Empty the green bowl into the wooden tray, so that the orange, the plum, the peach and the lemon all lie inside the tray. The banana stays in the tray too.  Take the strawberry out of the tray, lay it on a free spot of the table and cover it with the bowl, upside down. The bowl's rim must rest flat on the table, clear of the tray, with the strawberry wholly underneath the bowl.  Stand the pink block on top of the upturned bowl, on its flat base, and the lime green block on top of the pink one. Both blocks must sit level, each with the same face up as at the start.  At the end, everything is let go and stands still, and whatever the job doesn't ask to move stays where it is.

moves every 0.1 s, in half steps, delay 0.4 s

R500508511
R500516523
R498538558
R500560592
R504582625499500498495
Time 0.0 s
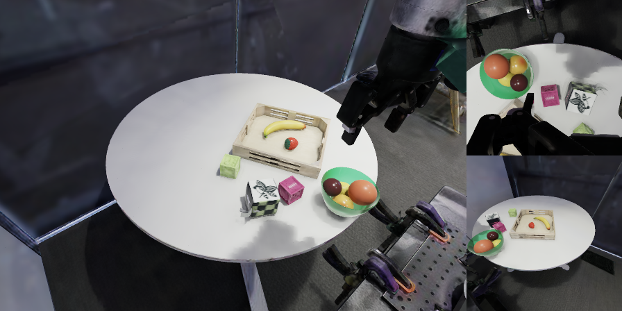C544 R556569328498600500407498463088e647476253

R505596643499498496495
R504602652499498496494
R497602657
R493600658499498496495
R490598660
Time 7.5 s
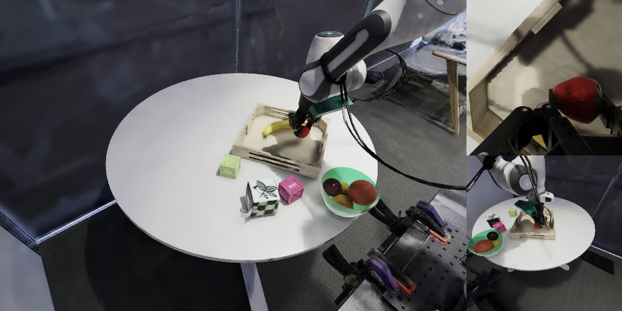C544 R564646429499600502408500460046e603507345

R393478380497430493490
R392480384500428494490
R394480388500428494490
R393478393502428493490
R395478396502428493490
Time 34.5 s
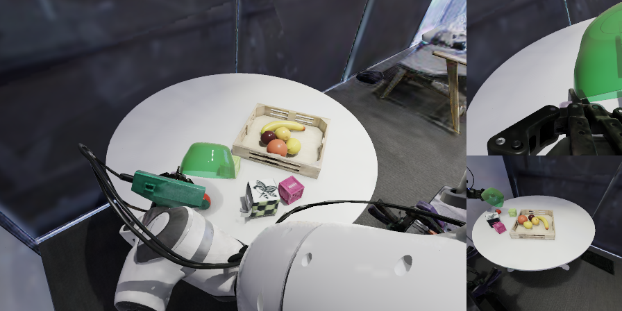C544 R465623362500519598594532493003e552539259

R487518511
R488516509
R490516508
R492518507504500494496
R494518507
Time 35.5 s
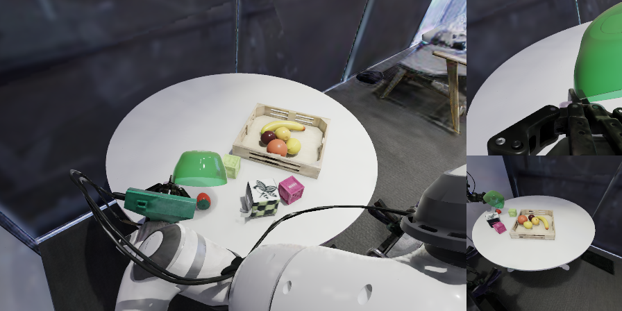C544 R460629361497515599596529498003e551547261

R504498499
R506500498
R504498500
R504498499
R504498499
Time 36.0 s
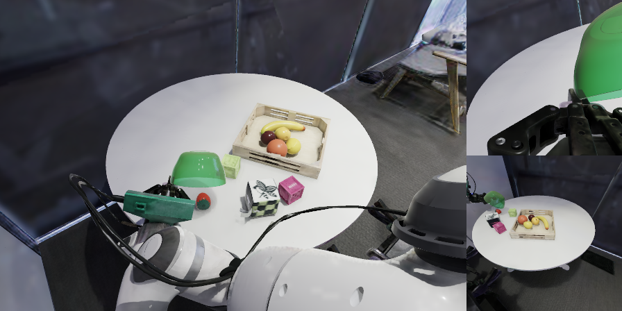C544 R459630361497514599596529499003e551549261

R502496499
R502496499
R502496499
R502496499
R504498500
R504500500
R504500500
R504500500
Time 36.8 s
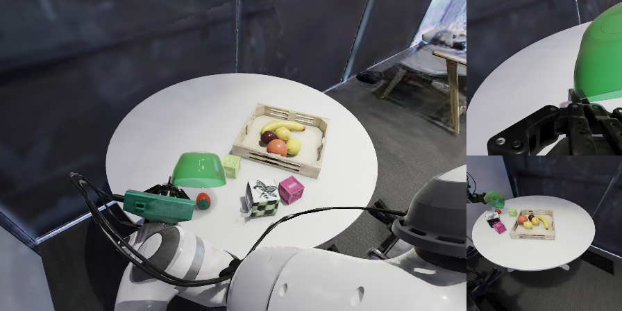C544 R459630361497515599596529498003e551549261

hold
hold
hold
hold
hold
hold
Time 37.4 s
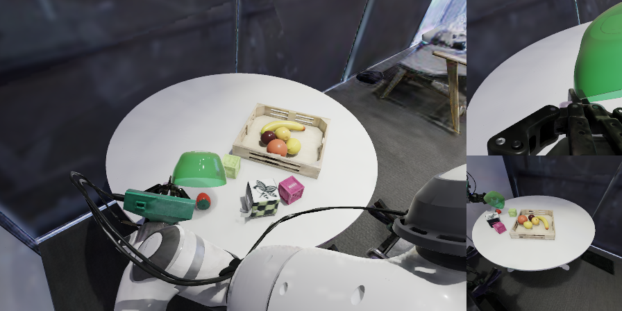C544 R460630362498515599596529498003e551549261

R499510498
R499518498
R498538501
R498554501
R497562503
R493562505
R488550507
R484540508502500506496
R484526508503500507514
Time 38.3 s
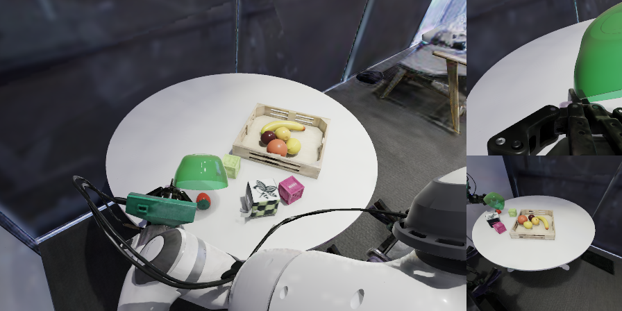C544 R461633361498516599596528498003e551550261

R486520508503500507509
R488516507502500506507
R488516507502500506500
R488516507502500506500
R488516507502500506500
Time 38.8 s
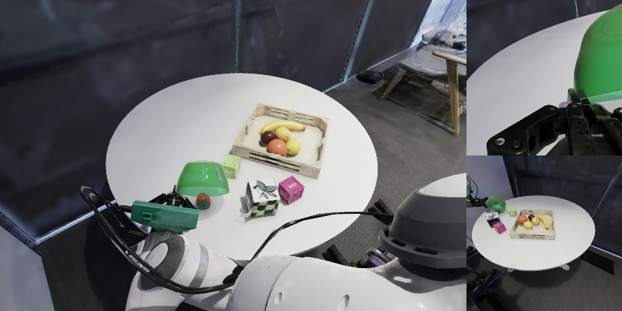C544 R461639361498516599596527498009e551554262

R489516504
R490512502
R491506499
R495500498
R497496497
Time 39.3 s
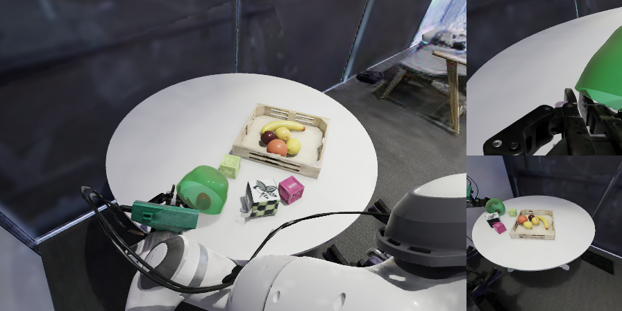C544 R461640361498516599596528498012e550555263

R500500496496500501500
R500504494494500500500
R500516487487500499500
R499526481480500499500
R498534477473500497500
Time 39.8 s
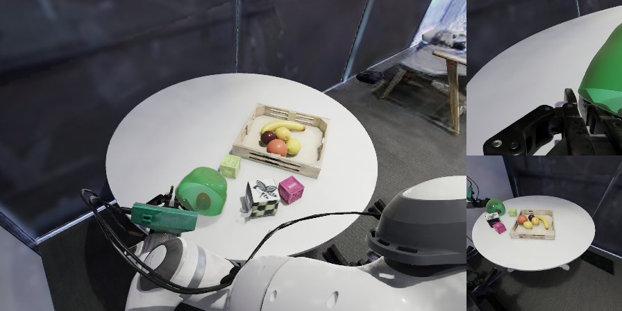C544 R459641361497515599596529499012e550558264

R496540474469500497500e494458524
R493538471466500496500e493456526
R491536469464498496500
R485524467470496494500
R485518461474496495500
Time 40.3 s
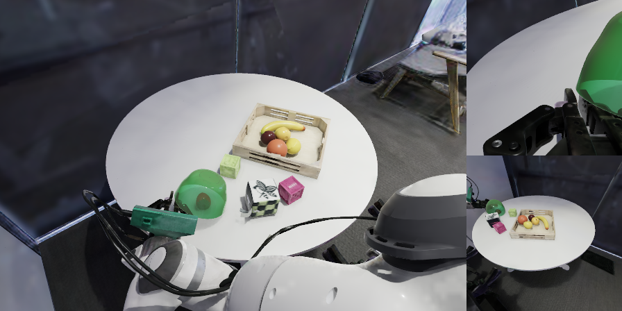C544 R459645359497521598595531496012e550557265

R485510454481496494500
R483506449483496494500
R486502456487496494500
R491500465489496493500
R499498479493498494500
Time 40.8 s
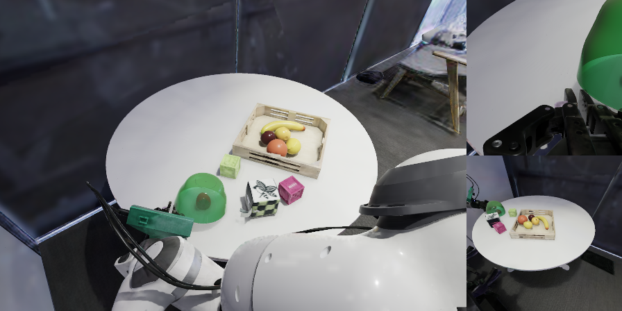C544 R457651354498535593595530490012e549554269

R504498488493498494500
R508498493495498493500
R508500493495498493500
R508500493495498493500
R508500493495498493500
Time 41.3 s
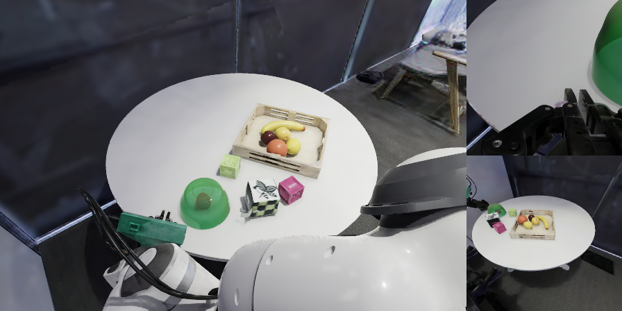C544 R454652347497540592595530490012e549553269

R509498495496498495500
R509498496
R508500499
R506502498
R504502499
hold
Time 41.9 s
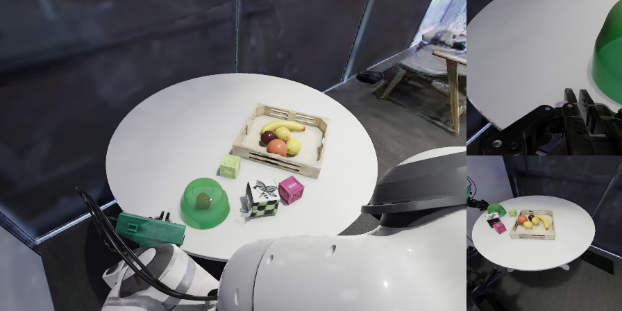C544 R454652347497541591596528490012e549552269

hold
hold
R497498499
R496498501
R496498501
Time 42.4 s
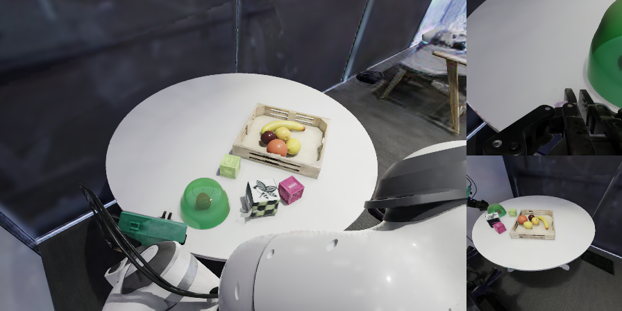C544 R455652347498543590596527490012e549551268

R497498503
R497498503
R497498503
hold
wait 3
R497488499496500500500
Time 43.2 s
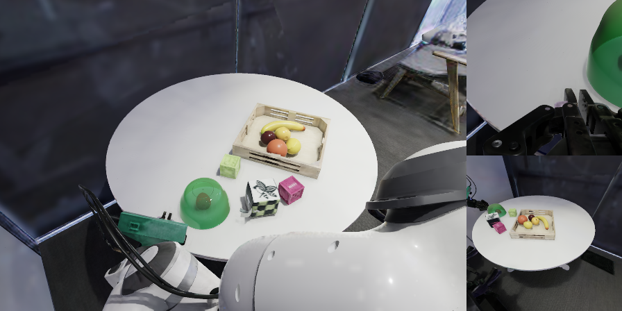C544 R455652346497543590596527490012e549550268

R497474497491500499500
R495434491476500498500
R498400488463502497500
R517378489450506497505
R539372490444508498505
R574396492440512499512
R602420494441516501508
R636456498444520504519
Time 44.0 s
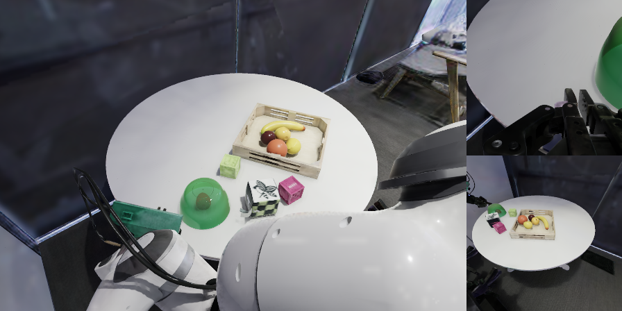C544 R452643346496549587595528489012e550542269

R658480505447524507513
R676496509448528509525
R684504512447530512516
R686502511447532513528
R684498512448532515520
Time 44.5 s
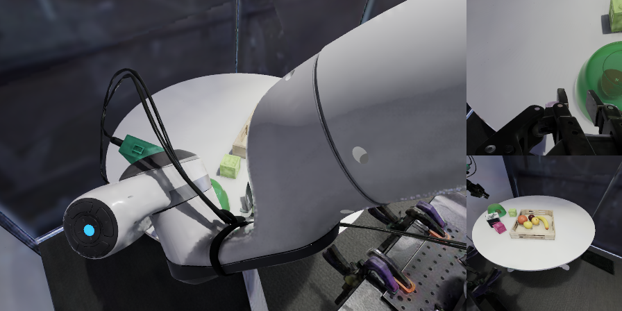C544 R463625350502572569592526470032e558514278

R680494513451530516526e614402581
R676490513451530516517e617412578
R671488517451530518518
R668486520454530519511
R655492519458528518500
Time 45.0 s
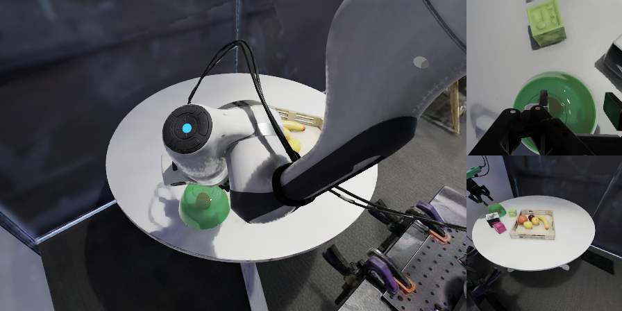C544 R495628357509589545580521444064e571495289

R641498517462526519500
R614504513468520516500
R592506510473516514500
R559504508483510511500
R534500504488504509500
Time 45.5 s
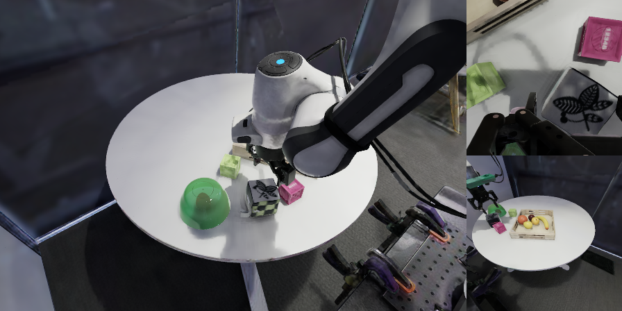C544 R528630363507598516562508422084e588484302

R511494500493500509500
R497490499496498508500
R493488498498496507500
R492486501500496504500
R493486503500496504500
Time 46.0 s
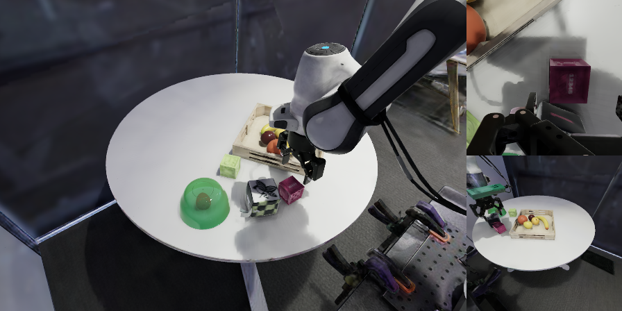C544 R545633366503600501552499415084e596482308

R493486505500496504500
R495488504
R499492503
hold
hold
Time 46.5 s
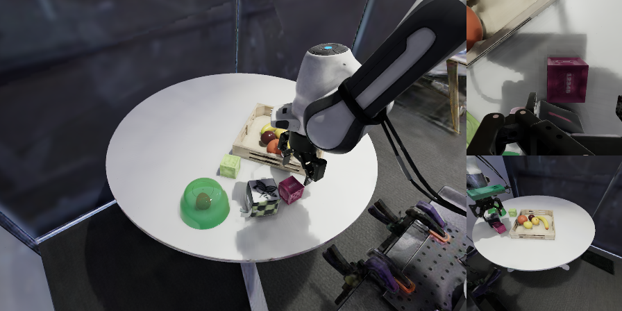C544 R545633365502600500552499415084e596482308

hold
hold
hold
hold
hold
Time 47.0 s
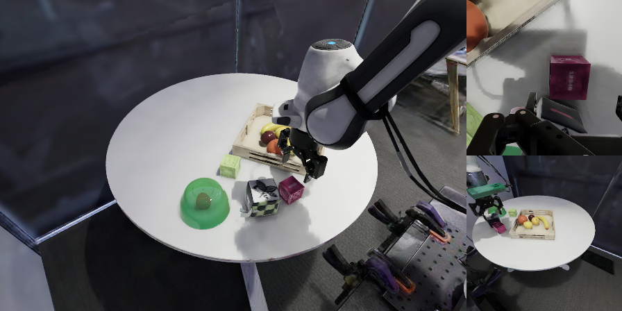C544 R544632366500600500553500415084e597481308

R498512501
R499524503
R499554503
R498582505
R498598507
R497606510
R494590513
R489574515
R485552516
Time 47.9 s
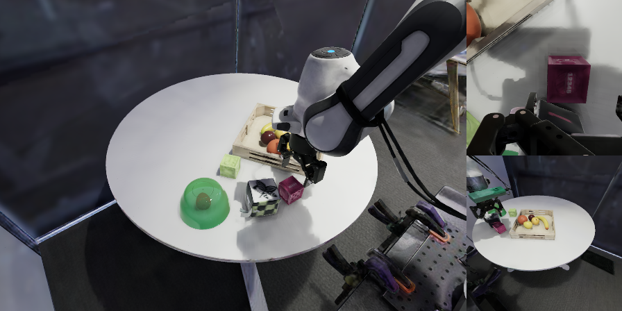C544 R545637364500600500553500415084e595483310

R485536516
R485524516501498502492
R486518514501498502492
R488514513500498500494
R490514512
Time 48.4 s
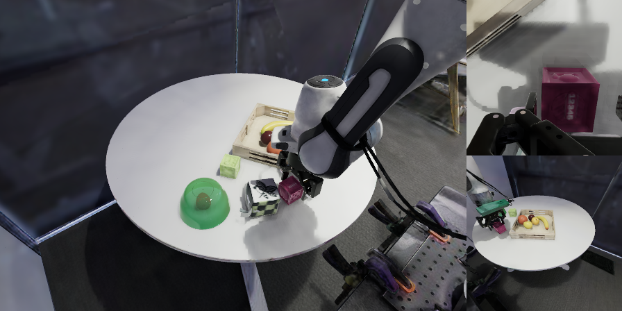C544 R546649364501600500553499415084e588490316

R489514511
R491514510
R493514509
R496510506
R497506503
